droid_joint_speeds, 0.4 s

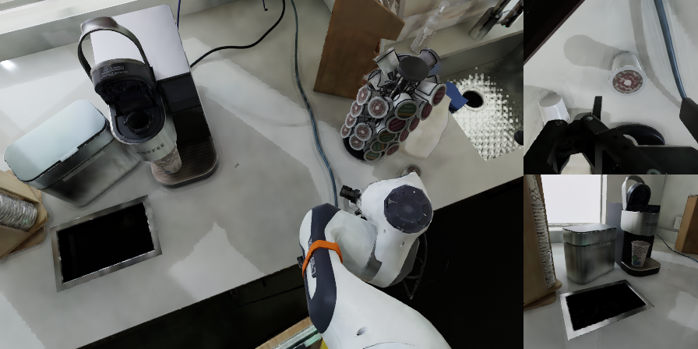R joints -49 -14 -3 -155 0 162 -1, 299 -381 118, 21 -27 -94, 78 62 0, 74. Camera 226 -51 860, 32 -17 -93, -47 -88 0

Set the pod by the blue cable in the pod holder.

[0.01, 0.00, -0.01, 0.00, 0.00, 0.00, 0.00, 0.15]
